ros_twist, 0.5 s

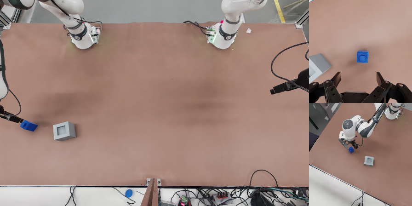R 638 -237 168, -2 -2 -100, -39 -92 2, 87. Camera 873 536 1046, -33 0 -94, 1 100 -1

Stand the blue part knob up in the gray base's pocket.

twist: {linear: {x: 0.009, y: -0.023, z: -0.058}, angular: {x: 0.00, y: 0.00, z: -0.03}}
gripper: {position: 0.087}
